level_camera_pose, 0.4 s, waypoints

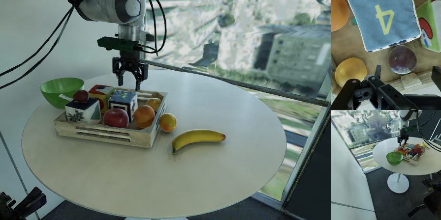R -127 315 720, -7 99 -11, -88 -1 48, 75. Camera 398, 2 50 87, 100 -3 0
R468579430493599489412499548075

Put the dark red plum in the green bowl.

R467593429494599490412500548075
